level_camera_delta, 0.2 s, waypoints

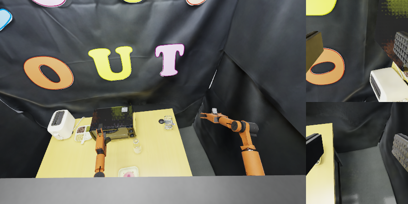R 382 763 562, -3 68 73, 100 2 1, 72. L -332 776 446, -25 25 94, 6 97 -24, 72. Base. Camera 1147, 0 75 66, 100 0 0

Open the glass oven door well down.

R500510500 L500510500500500500500 B500500500
